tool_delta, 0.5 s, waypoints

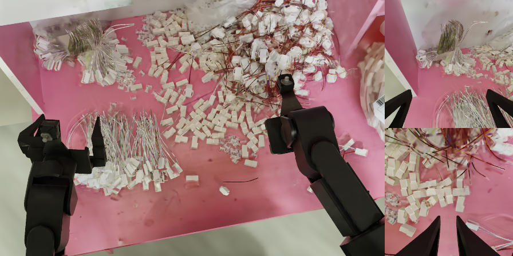R 180 1016 331, -8 98 20, 98 4 21, 21. L -223 935 333, 5 34 94, 100 0 -5, 99. Camera 1053, 0 95 33, 100 0 0

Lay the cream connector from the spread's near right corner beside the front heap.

R499511501496499499501 L498501500
